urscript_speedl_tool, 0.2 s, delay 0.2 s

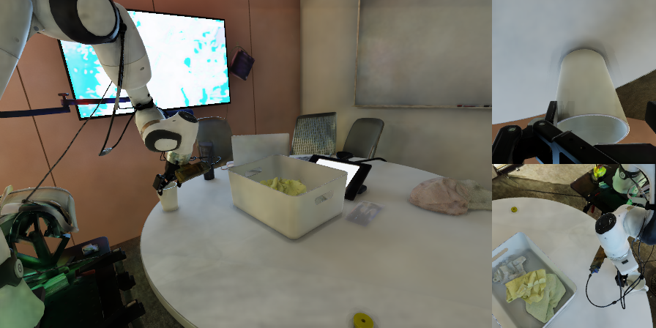R -335 380 903, -40 87 28, -59 -1 -81, 88. Camera 473, -2 30 95, 100 6 0

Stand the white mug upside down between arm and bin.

speedl(in_tool([-0.012, 0.001, 0.013, 0.00, 0.00, 0.00]), a=5)
rq_move(1)
